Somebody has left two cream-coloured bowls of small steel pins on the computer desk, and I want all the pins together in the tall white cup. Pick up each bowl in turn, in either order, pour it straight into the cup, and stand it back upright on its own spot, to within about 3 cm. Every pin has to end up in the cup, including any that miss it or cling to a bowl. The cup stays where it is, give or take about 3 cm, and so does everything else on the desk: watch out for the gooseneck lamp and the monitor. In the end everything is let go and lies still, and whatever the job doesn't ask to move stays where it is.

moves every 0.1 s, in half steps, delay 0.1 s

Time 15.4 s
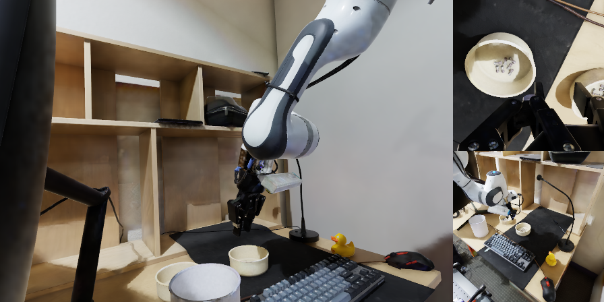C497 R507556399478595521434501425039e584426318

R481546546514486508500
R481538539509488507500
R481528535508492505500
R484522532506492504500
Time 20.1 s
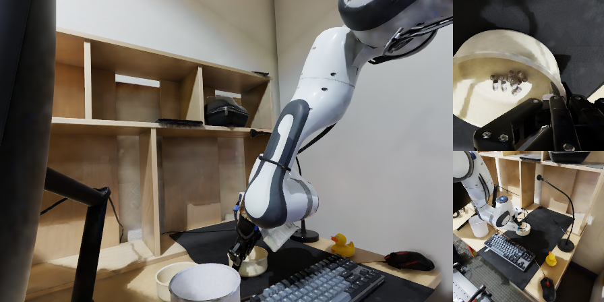C497 R502584410469591528442506419005e573446338

hold
hold
hold
hold
hold
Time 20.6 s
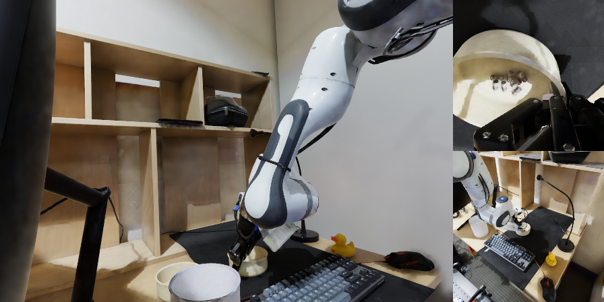C497 R502584410469591528442505419005e573446338

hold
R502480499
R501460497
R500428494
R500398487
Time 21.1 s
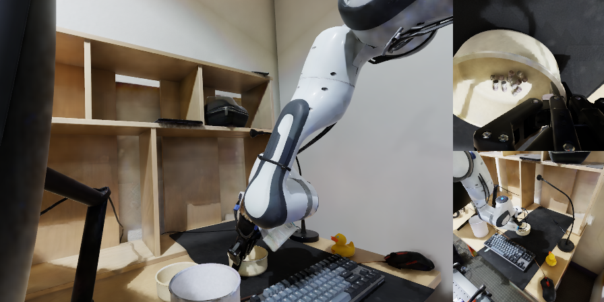C497 R502583411469591529441505419005e574445337

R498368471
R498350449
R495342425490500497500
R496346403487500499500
